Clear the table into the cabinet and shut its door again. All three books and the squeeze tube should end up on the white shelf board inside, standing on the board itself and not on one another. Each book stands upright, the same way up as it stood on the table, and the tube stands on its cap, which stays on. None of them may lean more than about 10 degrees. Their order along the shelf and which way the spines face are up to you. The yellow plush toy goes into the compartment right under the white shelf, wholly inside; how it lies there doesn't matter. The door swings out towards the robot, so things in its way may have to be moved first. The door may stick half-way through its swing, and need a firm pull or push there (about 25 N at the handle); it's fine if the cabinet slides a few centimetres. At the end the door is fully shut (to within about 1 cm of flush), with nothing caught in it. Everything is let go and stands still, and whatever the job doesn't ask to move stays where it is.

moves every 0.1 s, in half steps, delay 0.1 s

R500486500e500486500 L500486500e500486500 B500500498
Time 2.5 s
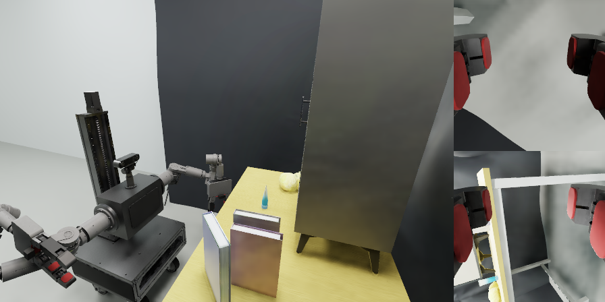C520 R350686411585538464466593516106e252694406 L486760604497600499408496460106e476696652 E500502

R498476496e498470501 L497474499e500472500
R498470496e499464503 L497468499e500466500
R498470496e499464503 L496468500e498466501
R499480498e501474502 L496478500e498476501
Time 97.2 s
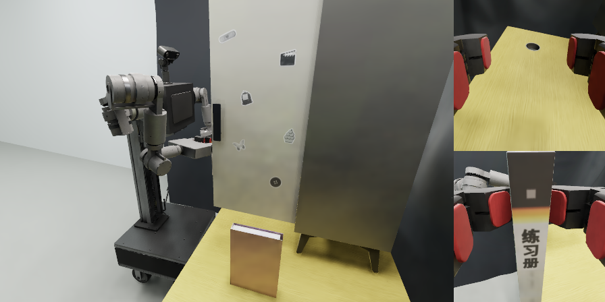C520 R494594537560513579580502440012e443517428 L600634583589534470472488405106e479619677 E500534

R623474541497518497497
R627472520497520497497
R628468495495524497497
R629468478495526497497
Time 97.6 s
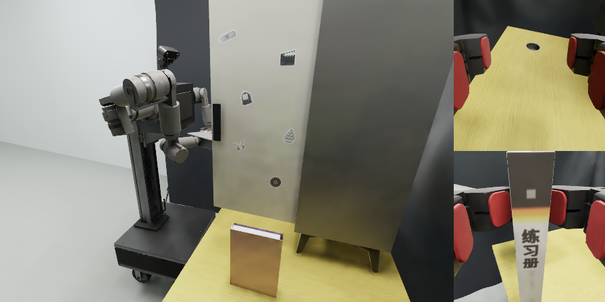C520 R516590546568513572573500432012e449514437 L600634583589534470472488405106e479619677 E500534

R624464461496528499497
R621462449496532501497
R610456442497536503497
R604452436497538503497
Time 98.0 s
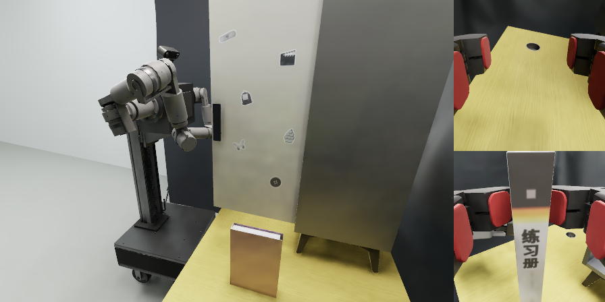C520 R545581536583515553554498416012e448505444 L600634583589534470472488405106e479619677 E500534

R586452431499538504497
R569452431500538506497
R550454431500538506497e473440571
R538452430501538504497e470442576
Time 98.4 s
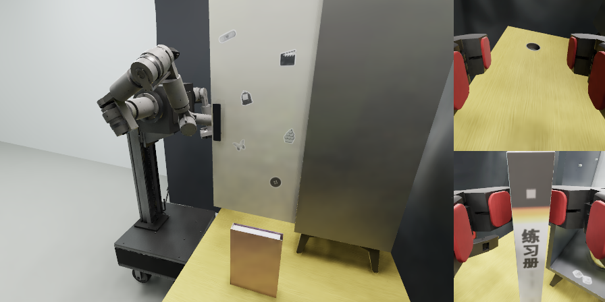C520 R561572522594519528529499404012e444494453 L600634583589534470472488405106e478619677 E500534

R525452428501538502497
R516452426501536504497
R502452422501538502497
R493448419502538501497e451458575
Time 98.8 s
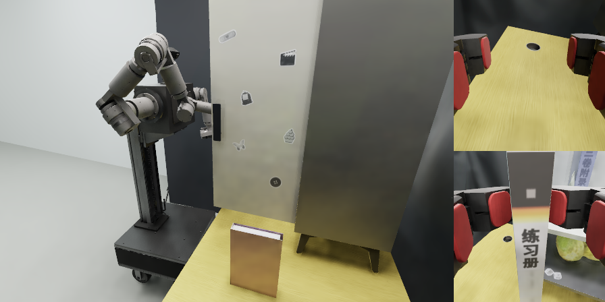C520 R566563508598522503503500400011e437484468 L600634583589534470472488405106e478619677 E500534

R483446409502542499497
R477444402501544498497
R476448399497542497497
R477452401496540495497
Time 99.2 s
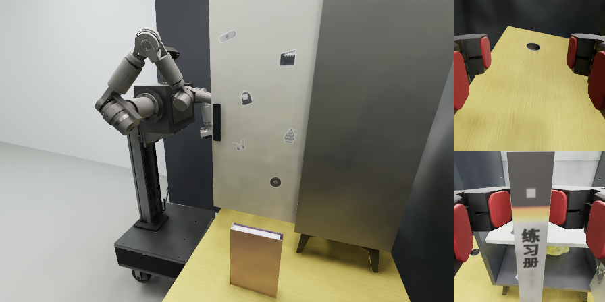C520 R562552489594522474473500404011e428477482 L600634583589534470472488405106e478619677 E500534

R480462418496532495497e505506524
R484472432497526497497e517510508
R491484455498518499497
R494490473499512498497
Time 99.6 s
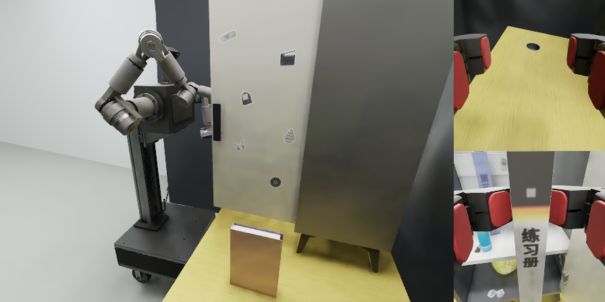C520 R559545474587519455454500411011e428477487 L600634583589534470472488405106e479619677 E500534

R497496488
R499498496e509504489
Re509502487
hold
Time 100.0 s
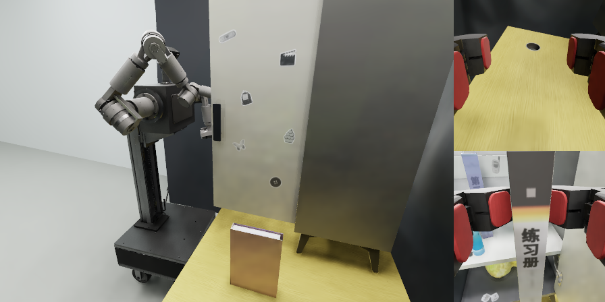C520 R558545471585518451450499413011e429478488 L600634583589534470472488405106e479619677 E500534

hold
hold
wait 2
R511500495
R520500490
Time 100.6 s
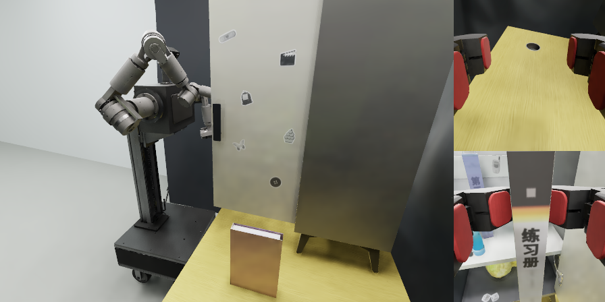C520 R558544471585518451450499413011e430479487 L600634583589534470472488405106e479619677 E500534

R544504474
R566506464e546526459
R584508454499500498497e558538449
R595506447
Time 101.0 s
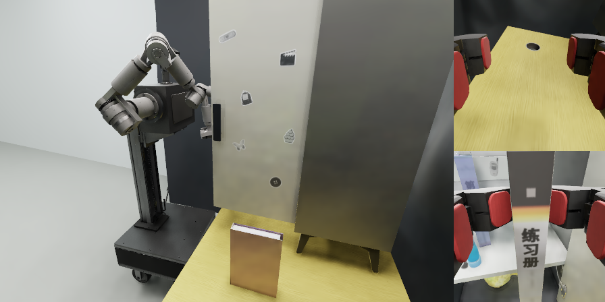C520 R567545466585517451450499413011e435481483 L600634583589534470472488405106e479619677 E500534

R600508443
R600512445498500499497
R599510446
R599512447e549558469
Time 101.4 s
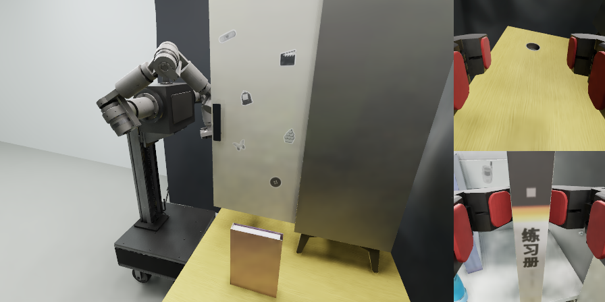C520 R587546455585515450450499414011e446490476 L600634583589534470472488405106e479619677 E500534

R599510446e548564471
R599510446501500498497
R582520455
R566526464
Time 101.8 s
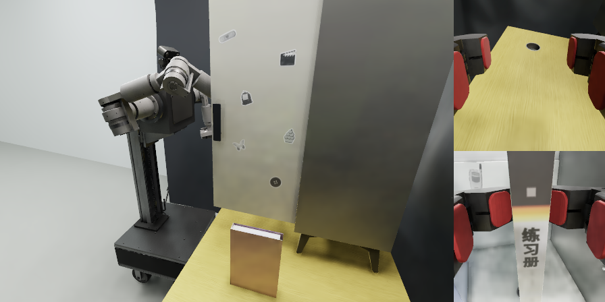C520 R610547442585514450449500414011e457505471 L600634583589534470472488405106e479619677 E500534

R548522471
R536518481
R518520490
R506526498
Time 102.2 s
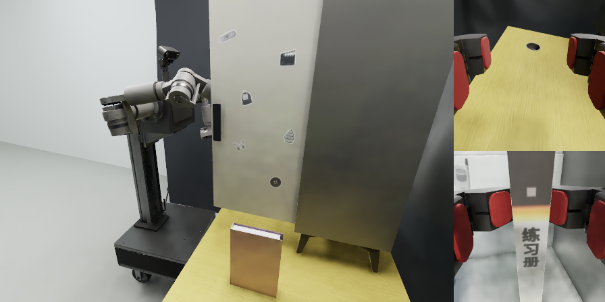C520 R619551436585514450449500414011e461514471 L600634583589534470472488405106e479619677 E500534

R501514502
R501506502
R501504502
hold
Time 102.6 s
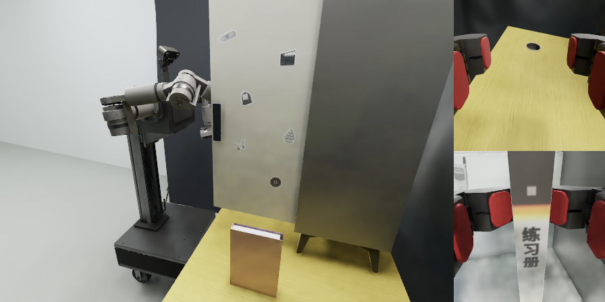C520 R619551435585513449449500414010e462515471 L600634583589534470472488405106e479619677 E500534

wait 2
R498502501500500500540
R498500501500500500540
R498502501500500500540
R498500501500500500540
R498498501500500500540
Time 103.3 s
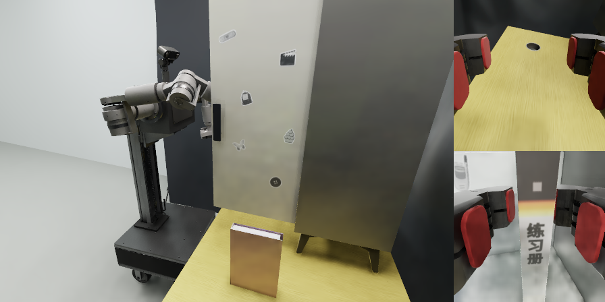C520 R619552436585513450449500414068e462515471 L600634583589534470472488405106e479619677 E500534

R498500501500500500527
R491500505500500500512
R484500509
R461494522
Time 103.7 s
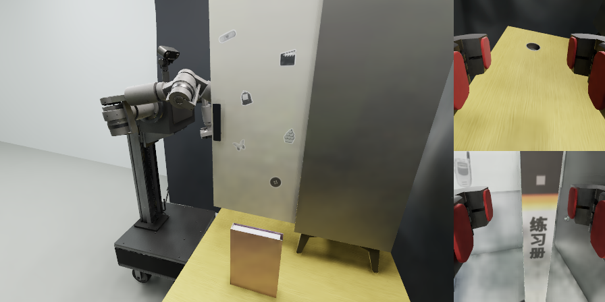C520 R618553438586514450450500414106e461513471 L600634583589534470472488405106e479619677 E500534

R439492535
R414488548
R398486557
R395488567498496501500e460440499
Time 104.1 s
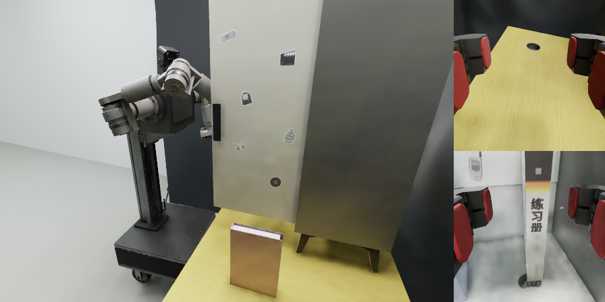C520 R607553445586514450450500414106e457505471 L600634583589534470472488405106e478619677 E500534

R398496572498492501500e462448497
R421516592501478502500
R443530604501466504500
R457542609501460504500
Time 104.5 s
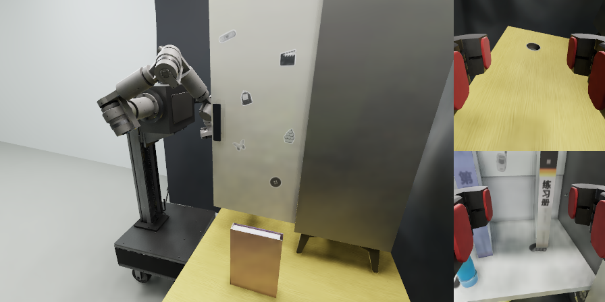C520 R587553461589515457457499410106e449494471 L600634583589534470472488405106e478619677 E500534

R464548611501458504500
R464554611501456504500
R464554611501456502500
R458556606501458502500
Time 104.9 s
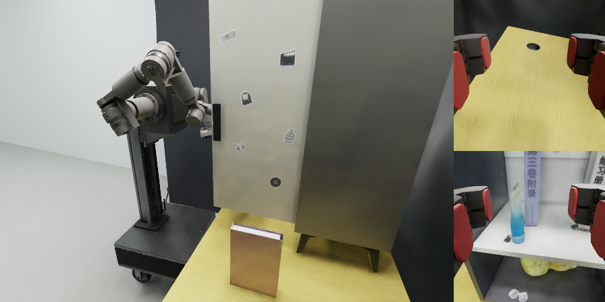C520 R579563484597517486486499401106e445492461 L600634583589534470472488405106e478619677 E500534

R454556605502458501500
R447554603502458499500
R439554604501460498500
R430552600503462497500
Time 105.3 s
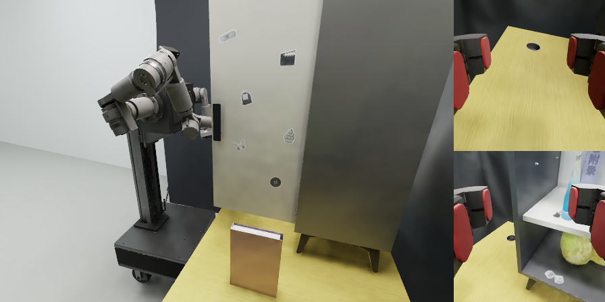C520 R568576509596518520520499402106e448500449 L600634583589534470472488405106e478619677 E500534

R422550596505464496500
R414548588505466496500e522546491
R406546584506468498500e522544498
R396540572506470498500
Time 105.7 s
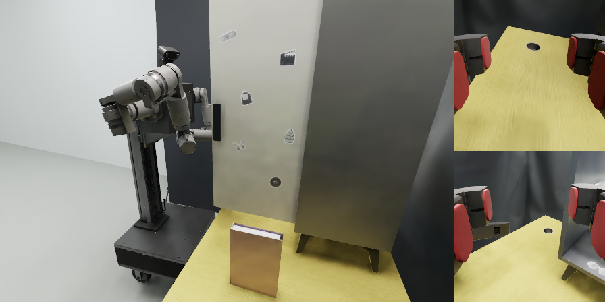C520 R552587528589515544544501410106e452511445 L600634583589534470472488405106e478619677 E500534

R390538566506472498500
R383536549507474502500
R377532536509476502500
R375528514507478502500
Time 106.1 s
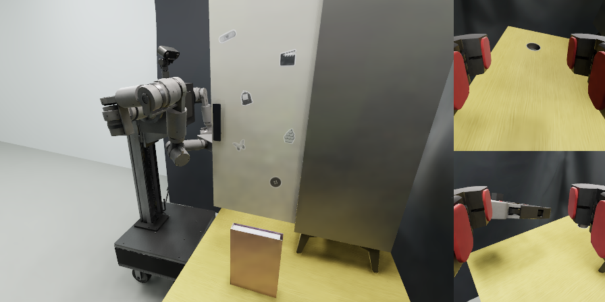C520 R529595540578513561561504421106e455521442 L600634583589534470472488405106e478619677 E500534

R371524494505480503500
R378518467502482501500
R381516452501484502500
R392510432496486501500
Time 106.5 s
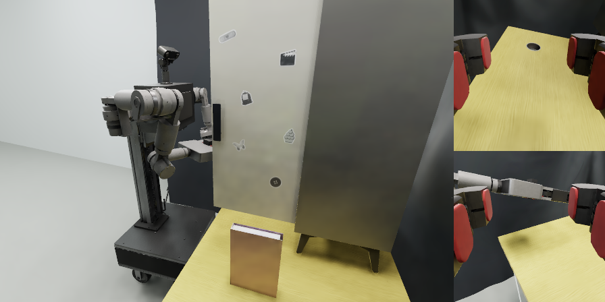C520 R503601537568512572572508431106e453528434 L600634584589534470472488405106e478619677 E500534

R397506420494488502500
R406502409494492500500
R411502405494496500500
R419502401494502502500
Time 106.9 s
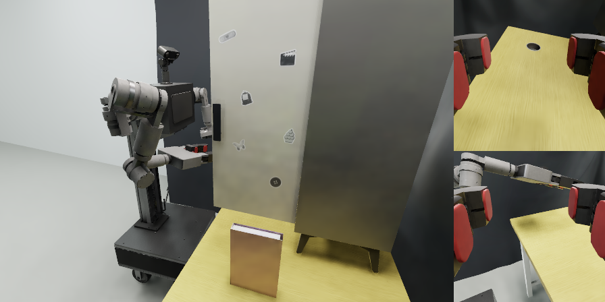C520 R482603520562516576577505436106e443526424 L600634584589534470472488405106e478619677 E500534

R418502399493508504500
R421504396495514504500
R425508395497518503500
R438516389497526503500
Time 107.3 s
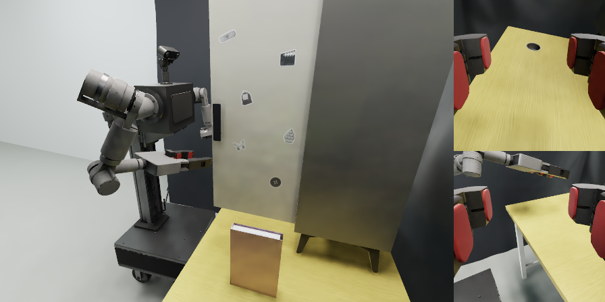C520 R465605498567521571572503431106e428526413 L600634583589534470472488405106e478619677 E500534

R447518384496534501500
R472526379498538499500e379530450
R495530376499540498500
R517534376499542496500
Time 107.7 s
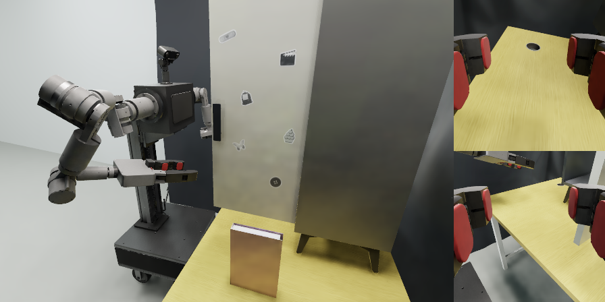C520 R456609477580523556557502418106e409531403 L600634583589534470472488405106e478619677 E500534

R531536378499542496500
R541536379498542494500
R546538382499540496500
R549540383499540496500
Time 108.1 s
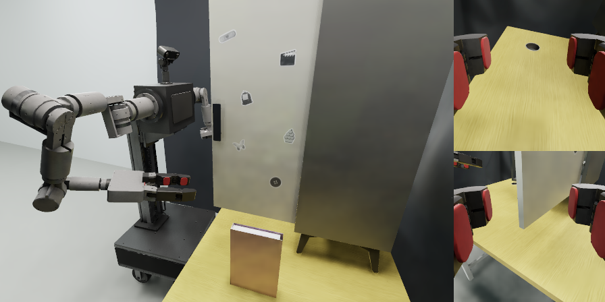C520 R462618449594521526527499404106e382535400 L600633583589534470472488405106e479619677 E500534

R554538386499538496500e349522533
R559536389501538496500e378544538
R564536391501536496500
R563532398501534498500
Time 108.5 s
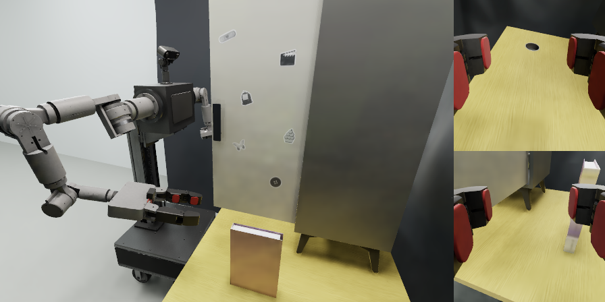C520 R472626428598519503503498400106e357539405 L600633583589534469472488405106e479619677 E500534

R561530403503532497500
R552524422503524497500
R542518439503520497500
R528510460501512498500
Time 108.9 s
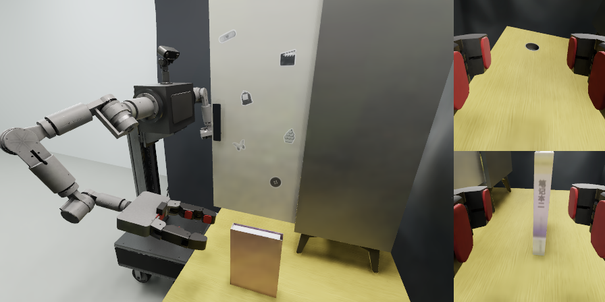C520 R484633406596518480479499402106e345555412 L600633583589534469472488405106e479619677 E500534

R518504476501508498500
R510500491
R504498499
R502496501
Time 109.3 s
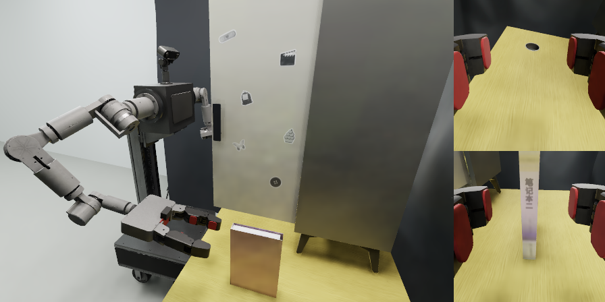C520 R487635402595518475475500403106e344561414 L600633583589534469472488405106e479619677 E500534

R502496501
R502496501
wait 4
R508500500
R518500499
R541500492
R558500485500502500500
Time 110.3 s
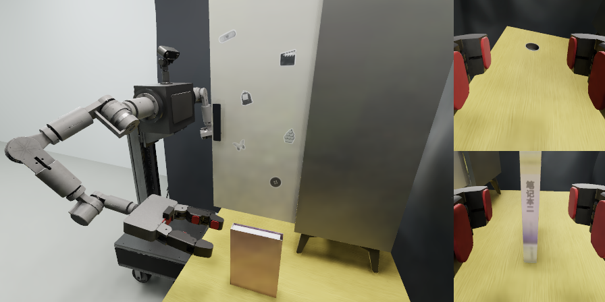C520 R489634402595517475475500403106e344562414 L600633583589534469472488405106e479619677 E500534

R572498476
R579498472
R575498473
R568498476
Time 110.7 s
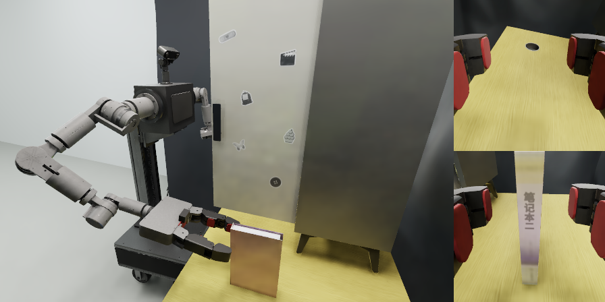C520 R505635397595517474474500403106e348571414 L600633583589534469472488405106e479619677 E500534

R547498484
R529496491
R513500496
R504500499
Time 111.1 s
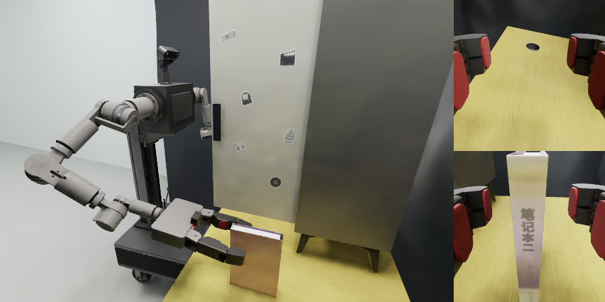C520 R514634394595517474474500403106e352576414 L600633583589534470472488405106e479619677 E500534

hold
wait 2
R502498499500500500460
R504498499500500500460
R501502498500500500460
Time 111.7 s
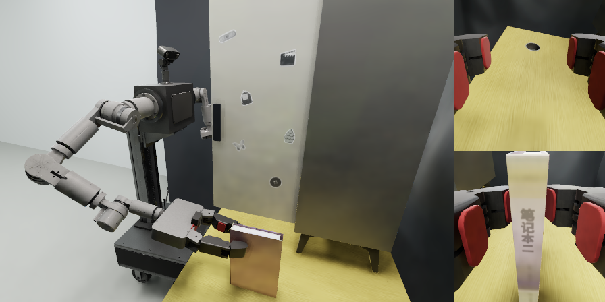C520 R514635394595517474474500403058e352577414 L600633583589534470472488405106e479619677 E500534

R501500498500500500460
R504500499500500500473
R504500499500500500495
R502500499500500500493
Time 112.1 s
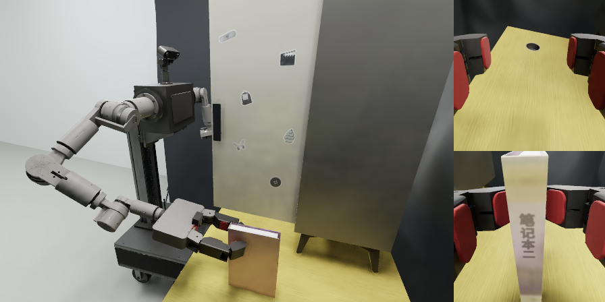C520 R515635393595517474474501404017e353577414 L600633583589534470472488405106e479619677 E500534

R502500499500500500493
R502500499500500500493
R502500499
R498492501
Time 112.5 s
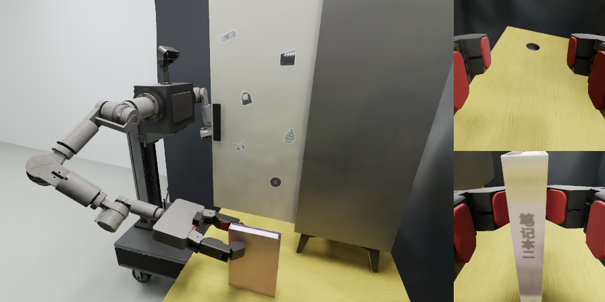C520 R515635393595517474474501404016e353577414 L600633583589534470472488405106e479619677 E500534

R492486502
R492478502
R498472501
R501474498
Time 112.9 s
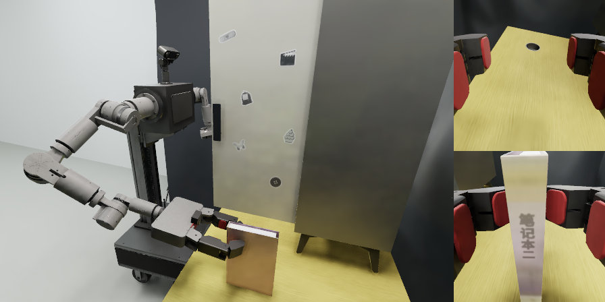C520 R514633394595519475474501403016e352575414 L600633583589534470472488405106e479619677 E500534

R501480498
R500490500
R500494500
hold
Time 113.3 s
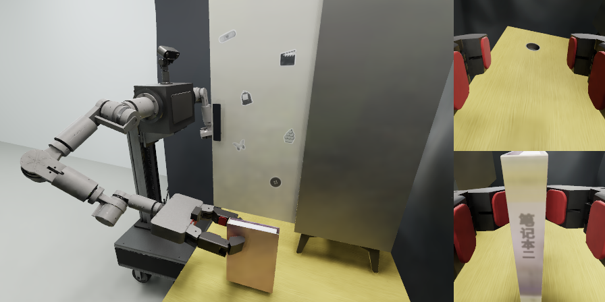C520 R514631394595519475474501403016e351573413 L600633583589534470472488405106e479619677 E500534

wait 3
R493500506
R486500515500498500494
R464502534500494500494
R445504548498492501494
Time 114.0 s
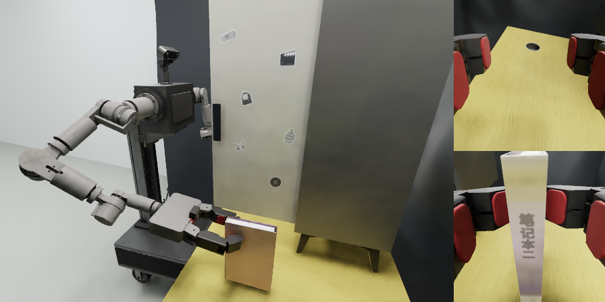C520 R512630396595519475474501403016e350572413 L600633583589534470472488405106e479619677 E500534

R424504566498488499494
R408504577499486498494
R400498584499482498494
R396498585500480500494
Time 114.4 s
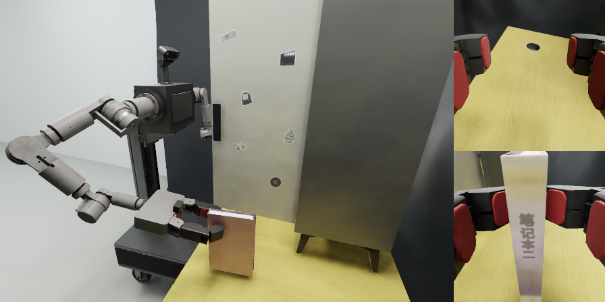C520 R495631410597517484483500401016e347559411 L600633583589534470472488405106e478619677 E500534

R396494585500478500494
R393492584500476500494
R393486582501474502494e541450477
R392482580501474502494e548458478
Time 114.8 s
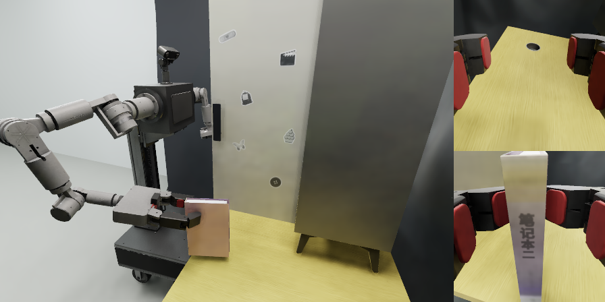C520 R473629427599517500500500400016e351547408 L600633583589534470472488405106e478619677 E500534

R395478581501472504494
R397474583501468504494
R410466591499462504494
R421462599500458506494
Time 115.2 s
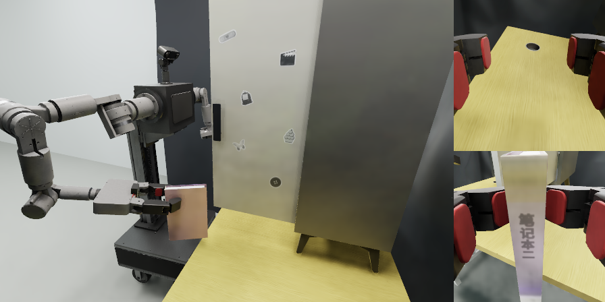C520 R452624444596519521521500402016e363539403 L600633583589534470472488405106e479619677 E500534

R464456611502454506494
R504454618502452506494
R538456618501456502495
R555462615501460502495
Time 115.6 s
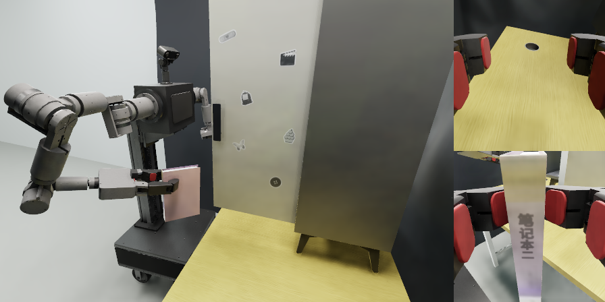C520 R445616464585523547548502412014e387535399 L600634582589534469472488405106e479619677 E500534

R565466612502466499495
R567470611502470499495
R567474612502474499495
R569476613502476499495
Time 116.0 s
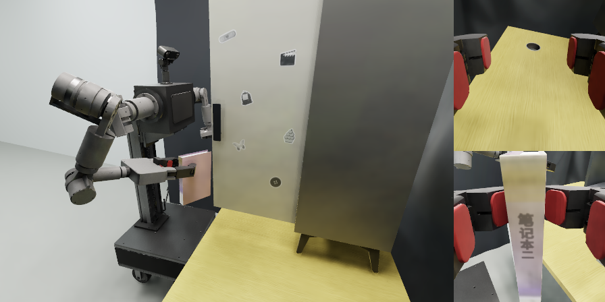C520 R461608490569522569570503429014e419527408 L600634583589534470472488405106e479619677 E500534

R571478612504482499495
R570480611504486499495
R570484611504490499495
R574484609504494499495
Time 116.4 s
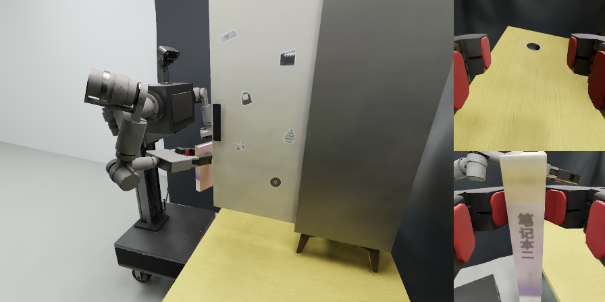C520 R474604511561519577578504437014e433520418 L600634583589534470472488405106e478619677 E500534

R583482603504500499495
R587482597504504499495
R598482586502510499495
R608480574501512498495
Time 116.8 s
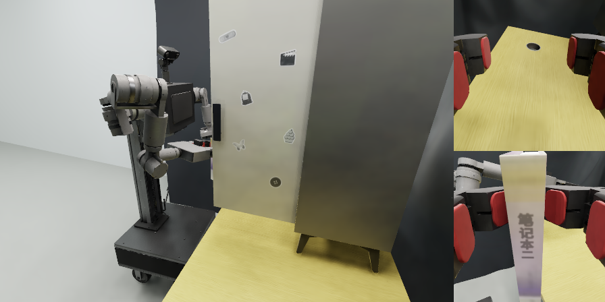C520 R492600532561516578578504438014e445519428 L600634583589534470472488405106e478619677 E500534

R617476551499516496495
R625474534496520495495
R627472512496524495495
R629470497498526494496
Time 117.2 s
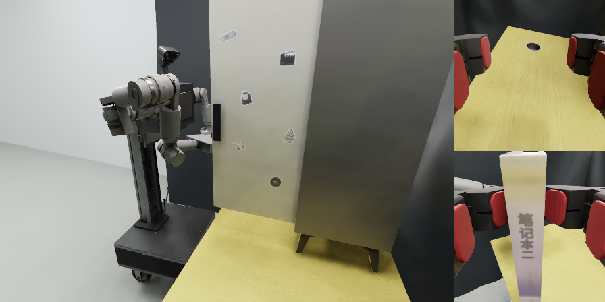C520 R519594544571515568569502428014e452517439 L600634583589534470472488405106e478619677 E500534

R626464481499532496496
R623460472499536498496e516478554
R608456462500538500496e513474559
R594452459500538500496
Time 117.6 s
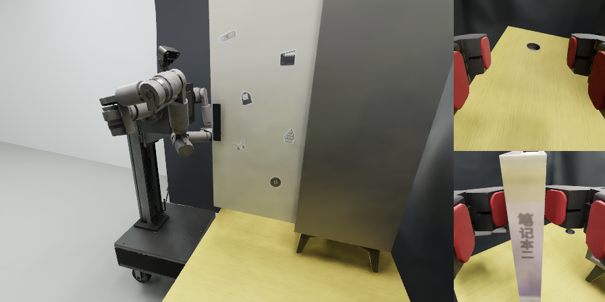C520 R545587540586514549550499413014e455513448 L600634583589534470472488405106e478619677 E500534

R578452452502540501496
R562450450502540501496
R545446447502538501496
R533446442501538504496
